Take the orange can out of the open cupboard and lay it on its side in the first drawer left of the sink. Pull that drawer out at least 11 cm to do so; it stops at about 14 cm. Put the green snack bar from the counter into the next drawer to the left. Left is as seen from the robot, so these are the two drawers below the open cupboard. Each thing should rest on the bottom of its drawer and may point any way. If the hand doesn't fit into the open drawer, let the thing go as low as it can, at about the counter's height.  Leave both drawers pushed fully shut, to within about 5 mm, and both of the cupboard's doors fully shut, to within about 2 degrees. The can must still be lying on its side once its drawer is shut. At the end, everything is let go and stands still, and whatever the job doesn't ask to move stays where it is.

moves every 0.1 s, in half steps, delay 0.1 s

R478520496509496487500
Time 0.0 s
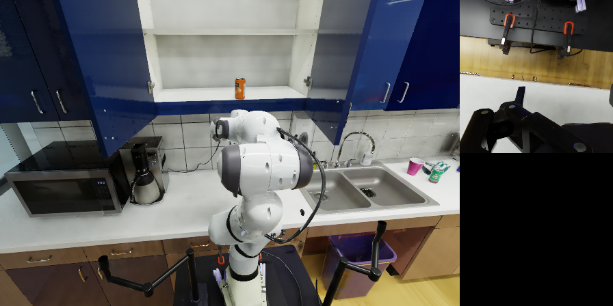C528 R506656454496596473404489475087e518566356

R457540493518494474500
R439558488525492462491
R435564483531490456491
R436564480533490454490
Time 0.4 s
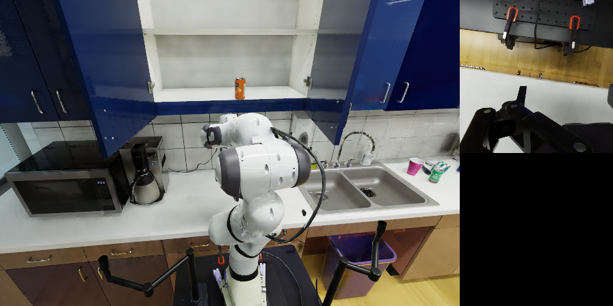C528 R497663454510597480405504470078e517567354

R443562482535490455500
R444560484535492455492
R445560488535492455495
R443560491536492457492
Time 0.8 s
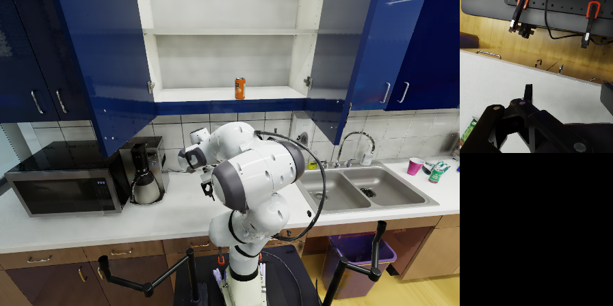C528 R487672451533594496411530467069e514567352

R440562494534490457500
R436564495532490458493
R432566496531492456500
R427568497530492457492
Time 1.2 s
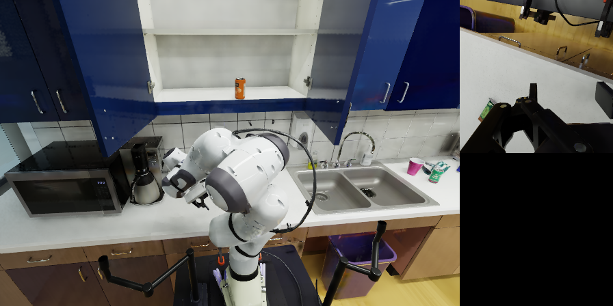C528 R479681448554583515423556469061e507566358

R419568501528492459495
R413568501526494460492
R411568500524496460500
R406574497523498463493
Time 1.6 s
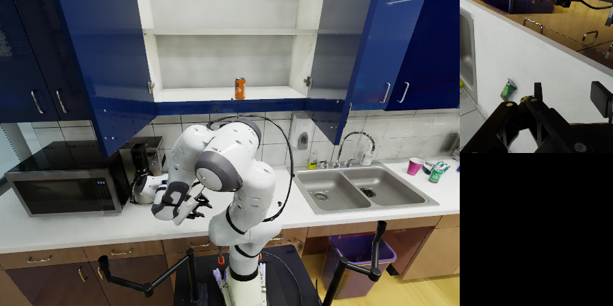C528 R470689447570563535442578477052e496565378

R401582494520500466500
R403598485517500464493
R408616474514500459495
R417624469516500454492
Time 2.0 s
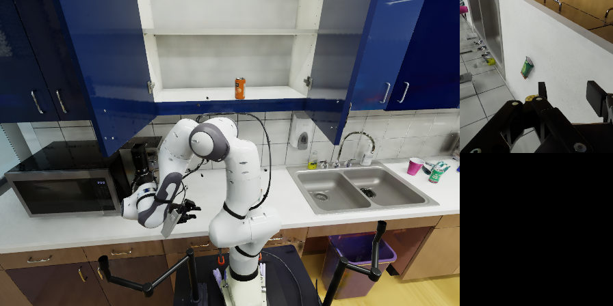C528 R457694447576545546456589487044e481575410

R420616474522500450500
R417604485528498451492
R412594491530496452495
R415604494531496456492
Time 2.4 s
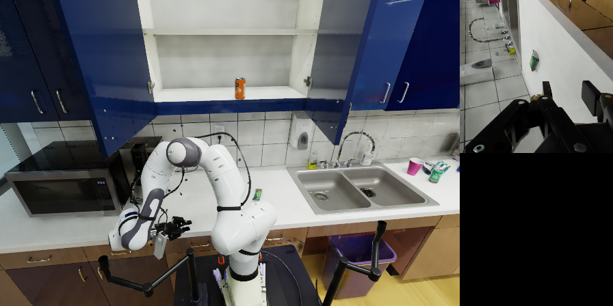C528 R447710443582521553478597495034e458601424

R418618498532496458500
R438636502528500467500
R456648506522502475500
R474652511516504483500
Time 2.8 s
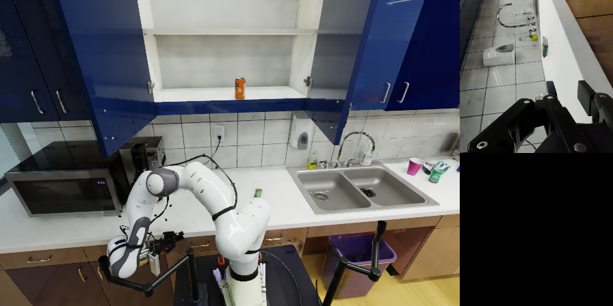C528 R438729442581501558494600506029e441628419

R486652516511506489500
R491642519506506492500
R492638523505506495500
R491624527
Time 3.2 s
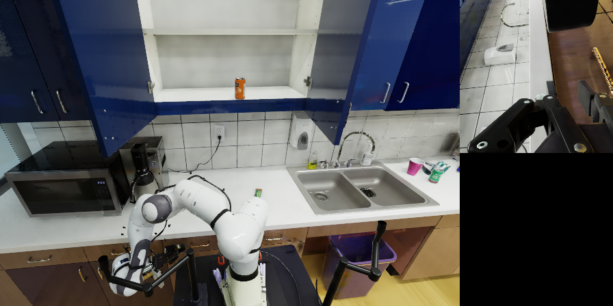C528 R439751444582496557498599510029e437651413

R491612529
R488576524e505584459
R486544516e504552468
R482518509
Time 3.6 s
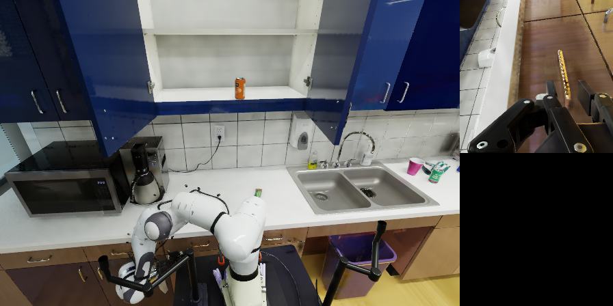C528 R440764447582494557499599512029e438664409

R482504503
R486500502
R492500502
R496500501
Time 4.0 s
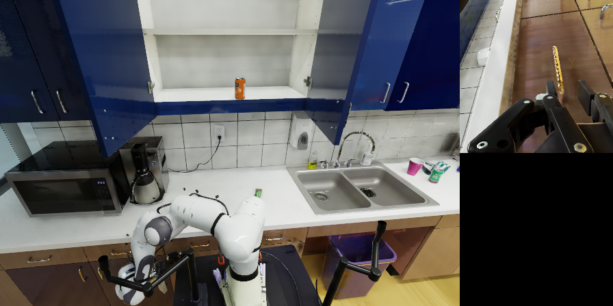C528 R438764447582494557499599512029e438667407

hold
hold
hold
hold
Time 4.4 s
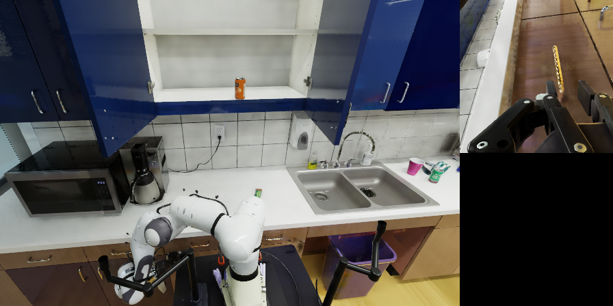C528 R438765447583494556499599511029e438667407

hold
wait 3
R524498527
R549498551
R567496562
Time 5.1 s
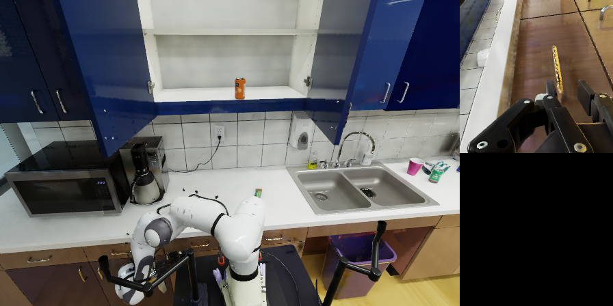C528 R439765449583494556500599511029e438667408

R576492564
R562486551e500438544
R547482535499496504500e496438530
R528478517501494504470
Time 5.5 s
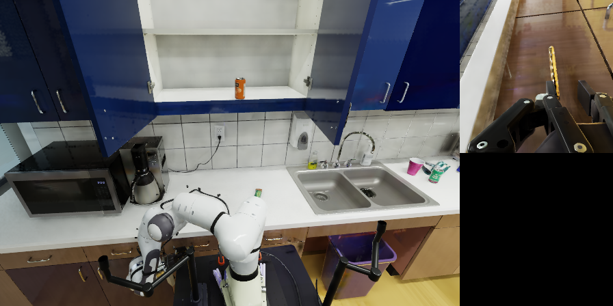C528 R448766458584493554501599510030e439665413

R519482501501494504470
R513484496501496504474
R513494496502496506483
R514502498502498506491
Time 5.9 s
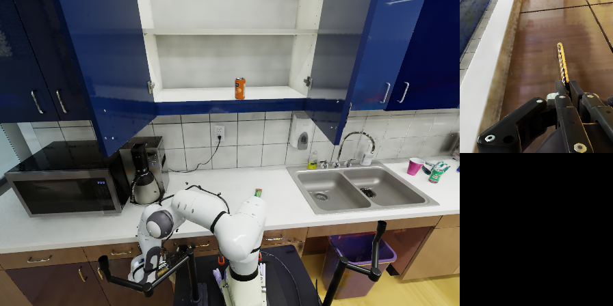C528 R449764459583493555502599510009e439661414

R514502498502498506491
R513502496501498504491
R513500496
R513500496
